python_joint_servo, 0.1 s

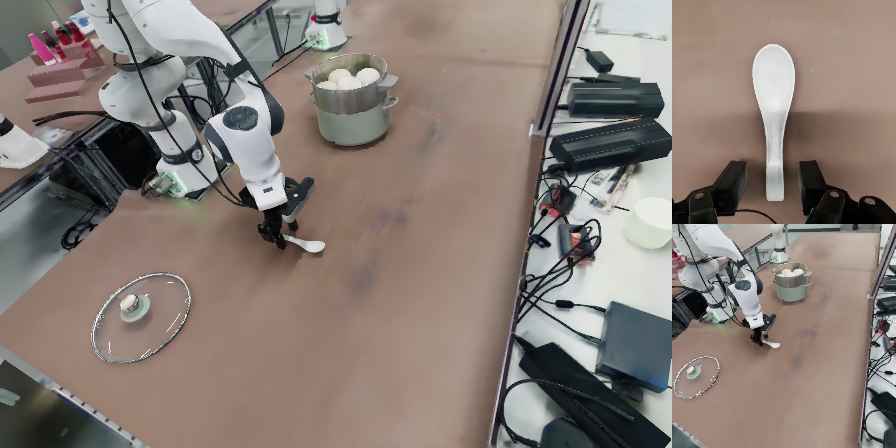R joints 0 12 -16 -146 9 157 -22, 436 -134 24, 1 0 -100, -1 -100 0, 45. Camera 910 -598 746, -38 56 -74, 90 42 -14
arm.servo_j([-0.006, 0.218, -0.271, -2.549, 0.155, 2.749, -0.389])
arm.gripper.move(0.045)

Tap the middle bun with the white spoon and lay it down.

arm.servo_j([-0.009, 0.231, -0.268, -2.541, 0.164, 2.753, -0.389])
arm.gripper.move(0.004)
